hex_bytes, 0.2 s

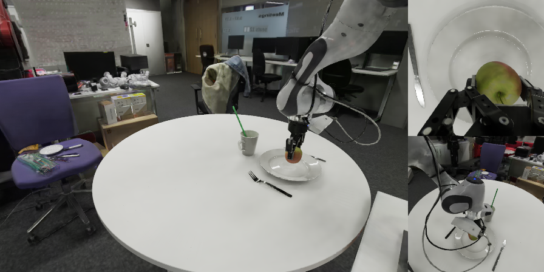R 369 478 799, 3 100 -1, -69 1 -72, 64. Camera 555, -1 43 90, 100 2 0

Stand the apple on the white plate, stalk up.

7FB8008348037F380BBD0
